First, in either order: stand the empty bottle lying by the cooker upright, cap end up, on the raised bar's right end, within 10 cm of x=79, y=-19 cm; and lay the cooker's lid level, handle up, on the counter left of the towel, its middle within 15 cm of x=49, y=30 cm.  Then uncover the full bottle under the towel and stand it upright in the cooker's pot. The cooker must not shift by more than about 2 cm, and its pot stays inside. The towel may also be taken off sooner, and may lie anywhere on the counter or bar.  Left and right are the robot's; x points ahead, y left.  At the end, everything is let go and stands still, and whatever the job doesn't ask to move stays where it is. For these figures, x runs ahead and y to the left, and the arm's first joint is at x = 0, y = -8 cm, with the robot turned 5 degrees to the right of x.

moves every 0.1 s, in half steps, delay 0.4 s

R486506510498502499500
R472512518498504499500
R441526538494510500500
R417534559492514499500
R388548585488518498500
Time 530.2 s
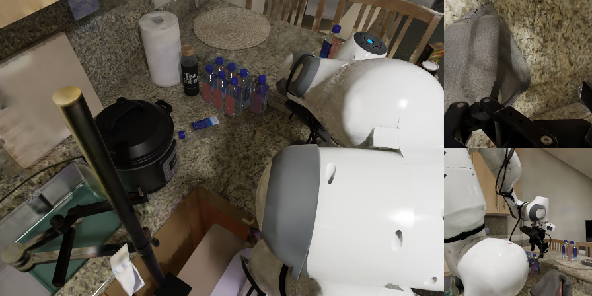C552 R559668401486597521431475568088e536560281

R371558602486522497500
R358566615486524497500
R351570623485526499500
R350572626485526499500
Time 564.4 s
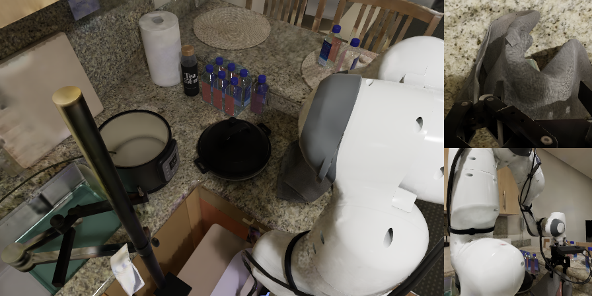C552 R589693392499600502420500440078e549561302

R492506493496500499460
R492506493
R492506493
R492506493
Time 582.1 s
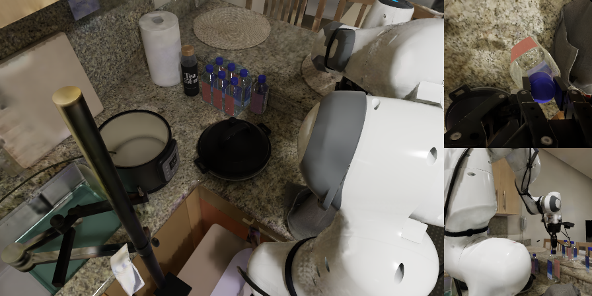C552 R583658404497600502508502400030e547560294

R325468532498462495490
R318474532497462497490
R318474532499462497490
R318474532498464499490
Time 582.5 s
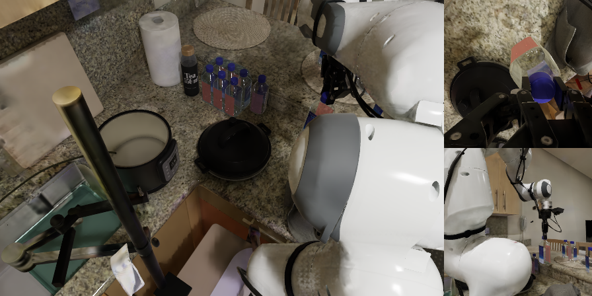C552 R568641406498600502521502402030e544559289

R316474531498464499490
R314474530498464499490
R311474527497464501490
R310474525497464501490
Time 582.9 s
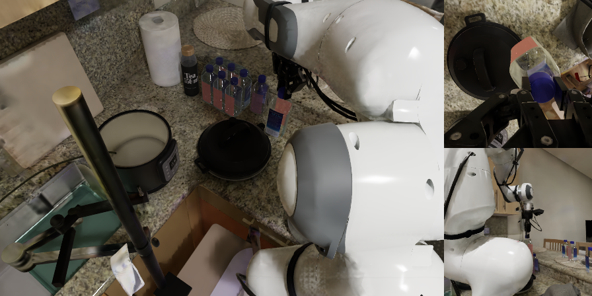C552 R539640410500600501542501409031e542559290

R311474523497464501490
R310474518498466499490
R311474516498466499490
R312474515497466497490
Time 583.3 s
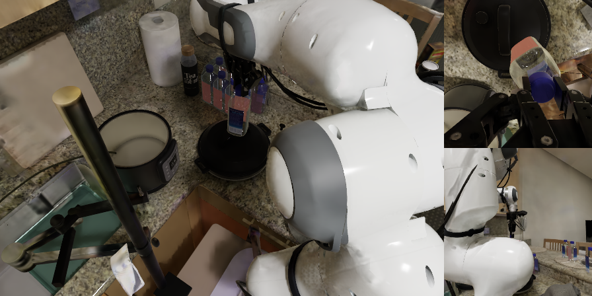C552 R509640412500600502561501420031e539560296

R314474515499466496490
R315480516500466494490
R317486517500468494490
R336520517500472494490
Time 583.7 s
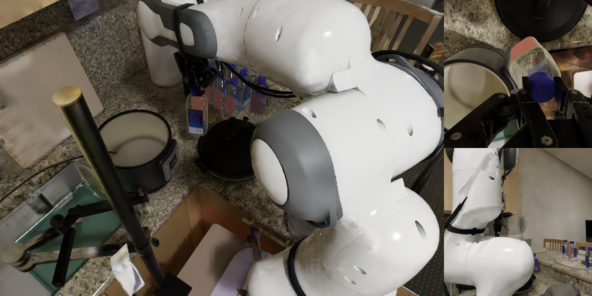C552 R479640412497600501575503434031e534562305

R355552520500476494490
R396590522500484494490
R425614524502490494490
R456624529505496498490
